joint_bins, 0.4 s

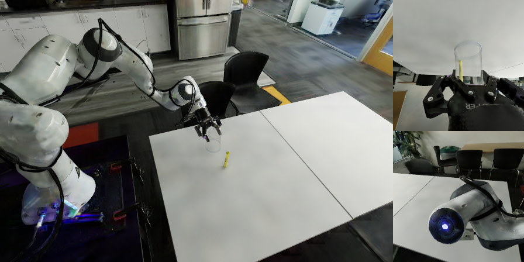R joints 64 76 -44 -89 -3 135 118, 623 144 102, 22 -72 -66, 96 26 4, 77. Camera 295 -441 849, 25 64 -72, 94 -35 1

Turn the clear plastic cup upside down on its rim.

128 127 128 127 128 129 129 106
